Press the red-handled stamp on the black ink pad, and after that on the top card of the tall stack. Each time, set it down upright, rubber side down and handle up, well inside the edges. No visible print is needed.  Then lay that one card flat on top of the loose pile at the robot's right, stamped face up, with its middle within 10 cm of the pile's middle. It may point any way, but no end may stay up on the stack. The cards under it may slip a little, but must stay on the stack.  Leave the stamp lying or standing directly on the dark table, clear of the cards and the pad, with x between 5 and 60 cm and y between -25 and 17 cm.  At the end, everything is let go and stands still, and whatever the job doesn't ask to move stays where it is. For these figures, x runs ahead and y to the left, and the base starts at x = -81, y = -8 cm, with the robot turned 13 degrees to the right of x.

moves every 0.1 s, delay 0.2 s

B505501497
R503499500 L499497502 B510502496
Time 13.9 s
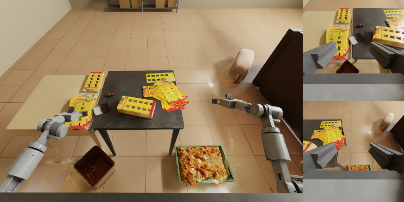C549 R611682410500566575600501499075e614639270 L376699398498569573600501502075e376641258 E500548

R503500500 L499497503 B515502494
R503500500 L500498502 B518503494
L500497502 B519503494
L500498501 B520504494
B520504494
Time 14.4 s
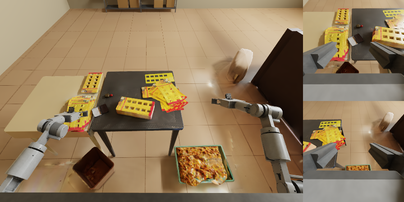C549 R616685412501566575600501498075e617641271 L381702401499569573600501501075e379643262 E500548

B520504493
B520504494
B520503494
B519503494
B519503494
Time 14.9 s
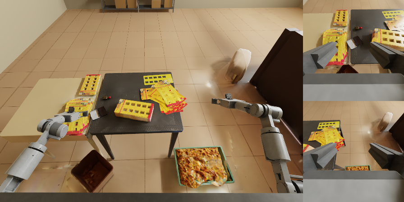C549 R612684411500566575600501500075e616640271 L378701398498569573600501502075e377642259 E500548

B519504493
B520504493
B520504493
B520504494
B520504494
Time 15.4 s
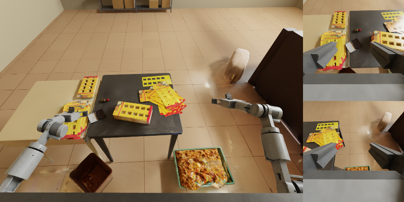C549 R613683413500566575600501499075e615639273 L378700402499569573600501501075e377641262 E500548

B519504494
B519504494
B519504493
B520504493
B520504494
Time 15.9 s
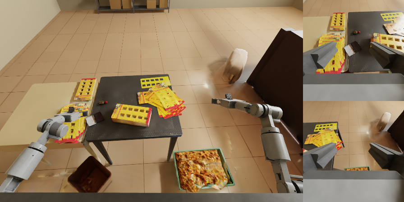C549 R616685416499566575600501500075e619641276 L381702402498569573600501502075e381643262 E500548

B520503494
B520503494
B520503494
B519504493
B519504493
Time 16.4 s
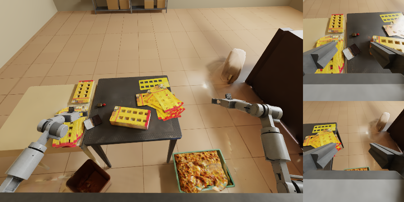C549 R614686410500566575600501499075e616642269 L379703399499569573600501501075e378644259 E500548

B519504493
B520504494
B520504494
B520504494
B520504494
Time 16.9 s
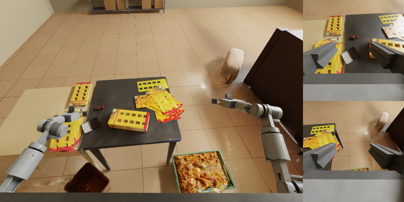C549 R613685412499566575600501500075e617641272 L378702398498569573600501503075e379643258 E500548

B519504494
B519504493
B519504493
B519504494
B520503494
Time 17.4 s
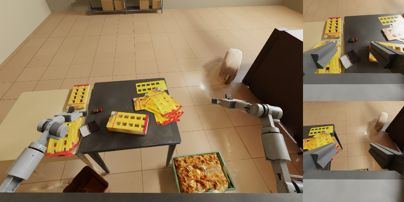C549 R615684411500566575600501499075e617640271 L380701400499569573600501501075e379642260 E500548

B520503494
B520503494
B520504493
B520504493
B519504494
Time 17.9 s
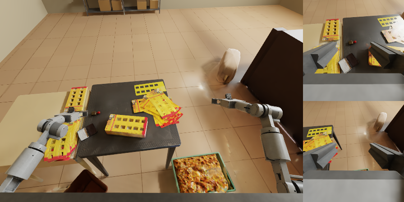C549 R615684412500566575600501499075e617641271 L380701400499569573600501501075e379643261 E500548

B519504494
B519504494
B519504493
B520504493
B520504493
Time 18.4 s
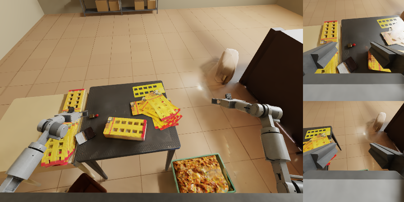C549 R614684414500566575600501499075e616640273 L379701402499569573600501501075e378642262 E500548

B520504494
B520504494
B519504494
B519504494
B519503494
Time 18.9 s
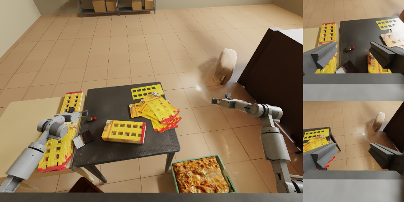C549 R615684413500566575600501499075e618640272 L380701400498569573600501502075e379642261 E500548

B519503493
B520503493
B520503493
B520503494
B520503494
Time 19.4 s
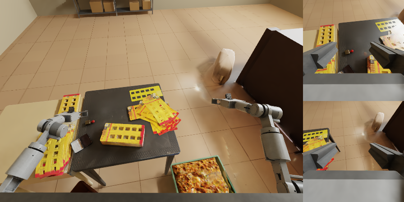C549 R615685411501566575600501499075e617642271 L380702400499569573600501501075e378644261 E500548

B519503494
B519503494
B519503493
B520503494
B520503494
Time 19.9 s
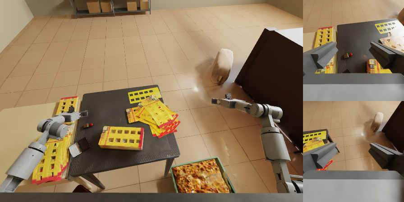C549 R614683413500566575600501500075e617639272 L379700400498569573600501502075e379641260 E500548

B520503493
B520503493
B520503493
B520503494
B520502494
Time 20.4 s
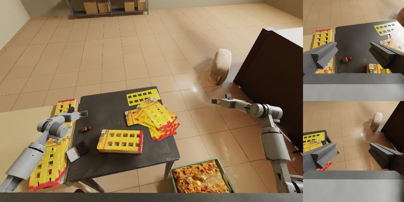C549 R616684412500566575600501500075e619640272 L381701399498569573600501502075e381642259 E500548

B519502494
B519502494
B519502494
B520502494
B520502493
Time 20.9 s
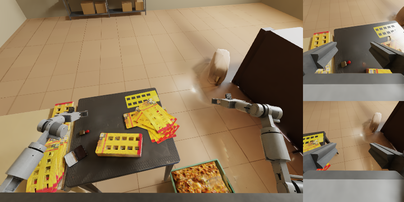C549 R613685412500566575600501500075e617641272 L378702398498569573600501502075e378643259 E500548

B520502493
B520502493
B520502494
B520502494
B520502494
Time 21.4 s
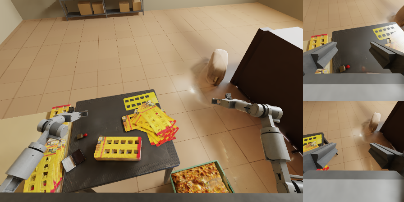C549 R614684414500566575600501500075e617641273 L379701400498569573600501502075e379643261 E500548

B520502494
B520502494
B520502493
B520502493
B520502493
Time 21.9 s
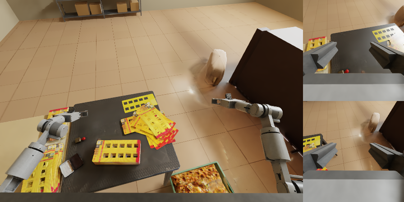C549 R612685413500566575600501499075e614641272 L377702401499569573600501502075e376643261 E500548

B520502493
B520502494
B520502494
B520502494
B519502494
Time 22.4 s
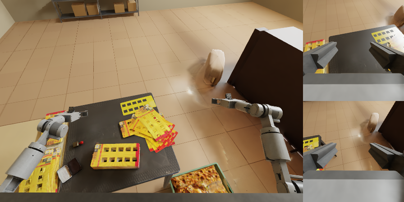C549 R618682408500566575600501499075e620639268 L383699397499569573600501501075e382641258 E500548

B519502493
B519502493
B520502494
B520502494
B520502494
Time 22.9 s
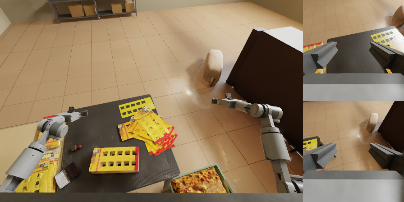C549 R614684410500566575600501500075e618640270 L380701396498569573600501502075e380642256 E500548

B520502494
B520502493
B520502493
B520502493
B515501495
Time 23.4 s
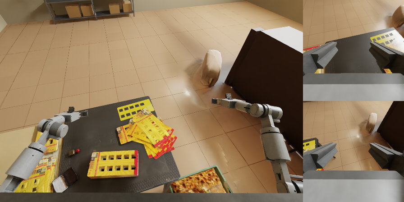C550 R617690410500566575600501499075e619647270 L382707399499569573600501501075e380649259 E500548

B510501497
B505500498
hold
hold
hold
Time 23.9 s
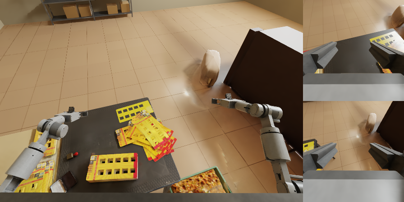C549 R614685412500566575600501500075e617641271 L379702399498569573600501502075e379643259 E500548

hold
R495503500500499499500e499500500
R484510501500495496500e496501500
R468519503501490493500e493501500
R451527502501486490500e490502499
R437534499502481486500e487502499
R423539494504477483500e485502498
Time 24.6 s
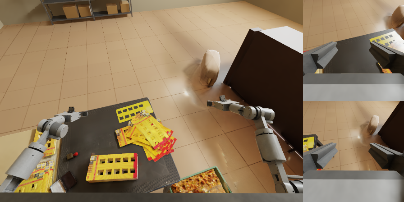C549 R605691412497565576599492510075e615642271 L379702399498569573600501502075e379643259 E500548

R413541487505474481500e483502498
R404542479507470479500e482502499
R398542469510467478500e482501499
R397540458512464478500e482501498
R399538448514462478500e482501498
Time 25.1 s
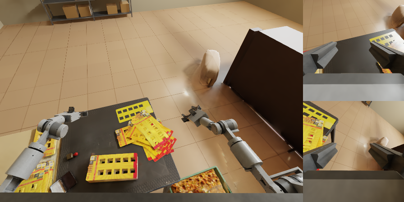C549 R559713405482561577573456552075e607642271 L379702399498569573600501502075e379643259 E500548

R404536438516462479500e483500499
R412532430518461480500e484500499
R423529425519461482500e485500500
R437526424518463485500e487499501
R451522427517466487500e489499501
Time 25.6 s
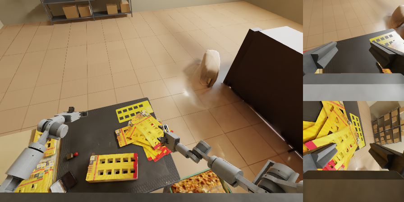C549 R508733373450552569500420560075e597643270 L379702399498569573600501502075e379643259 E500548

R463520431516469489500e489499501
R474517439514474492500e490499501
R483513451512478494500e492499502
R490510465508484496500e495499501
R495505481505491498500e497500501
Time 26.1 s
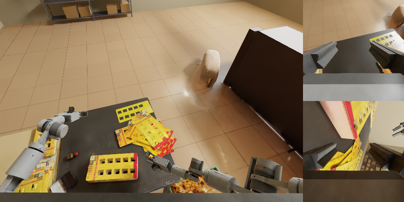C549 R487744337426548547456412520075e592642270 L379702399498569573600501502075e379643259 E500548

R498502493501497499500e500500500
hold
hold
hold
hold
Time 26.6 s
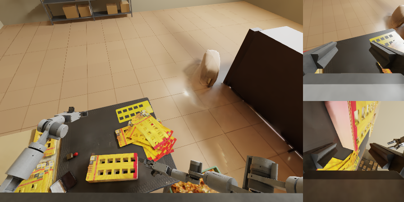C549 R484745329422547541452413509075e590642271 L379702399498569573600501502075e379643259 E500548

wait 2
R499500500500496503492
R499501499499492505492
R498500499499491505488
R495499499499491506494
R498503499499491505490 L500502500
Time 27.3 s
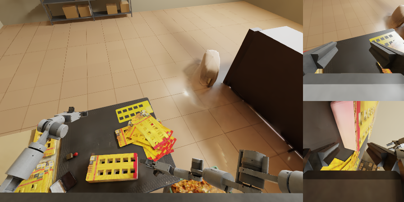C549 R485746329417544535455411507065e584640276 L379702399498569573600501502075e379644259 E500548

R499503499500491505493
R499502500500490505489 L500497500
R499504499499490505494 L500496500
R499503499499491505490 L500494500
R499503499499491506494 L500493499
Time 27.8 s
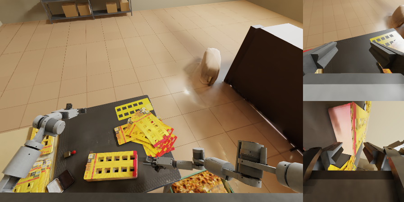C549 R483736329408536519464407502048e585638284 L378693399498569573600500502075e377643260 E500548

R499503499499491506489 L500492499
R498503499499491506494 L500492499
R498503499499491504489 L501491499
R499504500499494504494 L501491499
R499503500500494505500 L500491499
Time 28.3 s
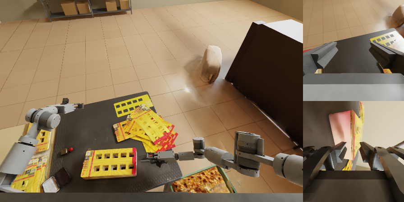C550 R484726325404527502473404500031e587637289 L380684397498569573600500503075e377644260 E500548

R500501500500496503500 L500490499
R499498501 L500490499
L500489499
L501491499
L500493499
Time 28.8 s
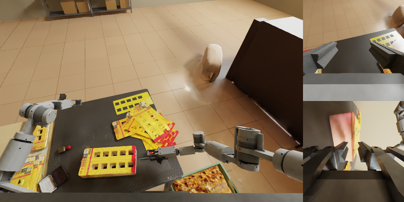C549 R482712327403522496478403498025e586629293 L379669400499569573600500502075e374637266 E500548

L500496500
hold
hold
hold
hold
